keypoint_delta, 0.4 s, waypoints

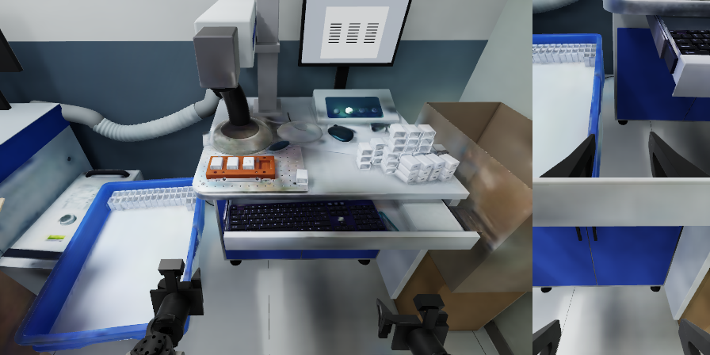R 309 620 286, 0 36 93, 100 2 -1, 89. L -184 571 336, -1 33 94, 100 -1 1, 42. Base. Camera 800, 0 64 77, 100 0 0

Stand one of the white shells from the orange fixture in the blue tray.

R500500500 L541417611505486504496486504
